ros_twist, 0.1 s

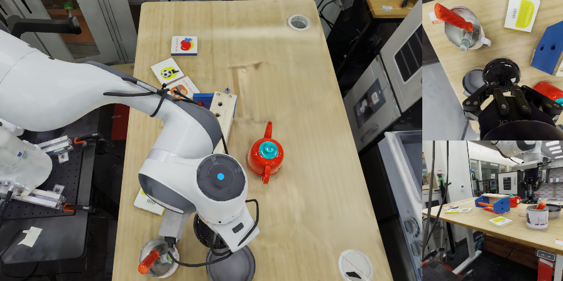R 617 -255 121, 1 1 -100, 25 97 1, 30. Camera 588 -392 848, 3 45 -89, 100 -6 1

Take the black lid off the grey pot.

twist: {linear: {x: -0.050, y: 0.093, z: -0.130}, angular: {x: 0.00, y: 0.00, z: 0.00}}
gripper: {position: 0.000}
